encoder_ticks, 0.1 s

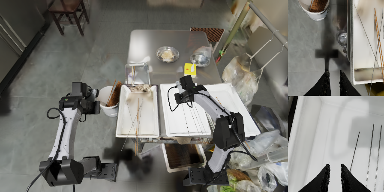R joints 19 108 87 -44 0 1, 427 -162 115, 38 13 -92, 30 -95 0, 19. L joints 7 72 73 -67 11 4, 281 315 215, 40 -14 -90, -2 -99 15, 18. Camera -105 41 951, 55 3 -84, 5 -100 0
2266,3282,3035,1544,2052,2060,19,2129,2871,2879,1281,2174,2092,18

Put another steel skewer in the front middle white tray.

2322,3254,3035,1554,2094,2130,19,2129,2871,2879,1281,2174,2092,17
